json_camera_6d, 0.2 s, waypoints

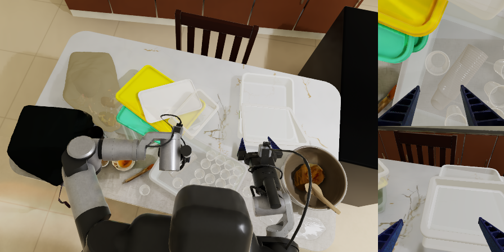R 268 53 1114, -5 -78 62, 100 -5 1, 103. L -56 129 1159, 3 13 99, 98 19 -6, 58. Camera 1218, 2 -38 -92
{"right": {"position": [0.268, 0.053, 1.114], "rotation": [-0.026, -0.622, -0.782, 0.998, -0.054, 0.010], "gripper": 0.103}, "left": {"position": [-0.056, 0.129, 1.159], "rotation": [0.194, -0.974, 0.121, 0.981, 0.188, -0.055], "gripper": 0.058}}

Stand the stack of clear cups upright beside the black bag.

{"right": {"position": [0.268, 0.053, 1.114], "rotation": [-0.026, -0.622, -0.782, 0.998, -0.054, 0.010], "gripper": 0.103}, "left": {"position": [-0.054, 0.141, 1.152], "rotation": [0.470, -0.877, 0.100, 0.877, 0.451, -0.165], "gripper": 0.064}}
